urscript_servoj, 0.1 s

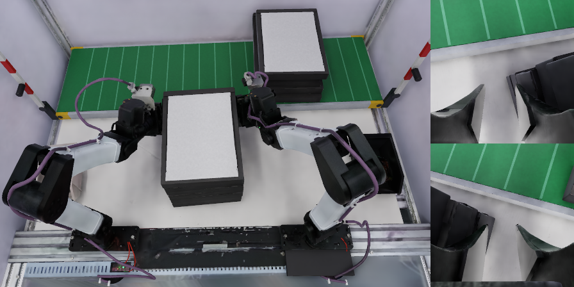R joints 26 94 45 17 2 11, 385 -108 87, 77 36 -53, 33 -93 -15, 36. L joints -22 86 36 17 -5 -13, 364 163 81, 80 -24 -55, -18 -97 16, 38. Camera -177 -51 953, 46 3 -89, 0 -100 -4
servoj([0.4625, 1.6400, 0.7844, 0.2883, 0.0365, 0.1957]) # right
rq_move(142) # right
servoj([-0.3878, 1.5035, 0.6296, 0.2928, -0.0887, -0.2303]) # left
rq_move(138) # left

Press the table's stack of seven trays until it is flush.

servoj([0.4915, 1.6507, 0.8236, 0.3013, -0.0744, 0.2164]) # right
rq_move(138) # right
servoj([-0.4120, 1.5027, 0.6699, 0.3103, 0.0089, -0.2402]) # left
rq_move(136) # left
